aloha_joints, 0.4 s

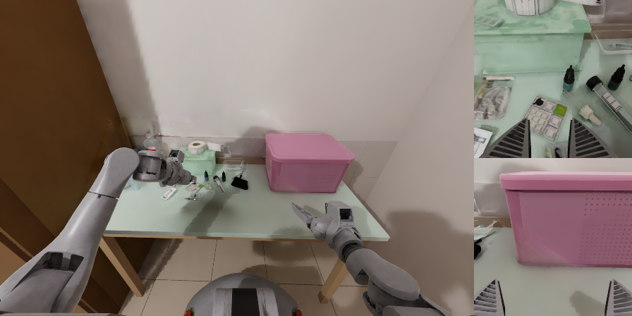R joints -114 0 5 -147 3 -34 3, 331 -256 118, 94 0 -34, 0 -100 0, 118. L joints 53 29 2 -112 -71 77 41, 506 257 108, 71 -6 -70, -9 -100 0, 44. Base. Camera -119 25 597, 86 0 -51, 0 -100 0
[0.921, 0.513, 0.031, -1.962, -1.236, 1.350, 0.724, 0.37, -1.982, -0.006, 0.095, -2.574, 0.048, -0.592, 0.056, 0.99, 0.000, 0.000, 0.000]

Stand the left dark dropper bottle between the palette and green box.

[0.921, 0.513, 0.031, -1.962, -1.235, 1.350, 0.724, 0.37, -1.982, -0.006, 0.094, -2.574, 0.048, -0.592, 0.056, 0.99, 0.018, -0.008, 0.000]
